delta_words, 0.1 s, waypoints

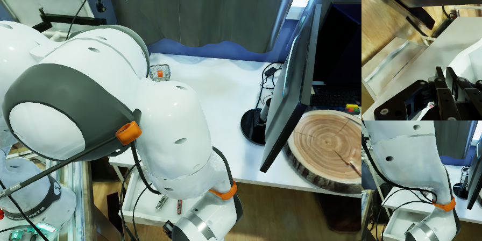R -42 797 159, -46 79 41, -60 -61 51, 10. Camera 764, 0 78 62, 100 0 0

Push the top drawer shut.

R down 80 away 10 tipaway 2 cw 3 tipleft 4 close 1
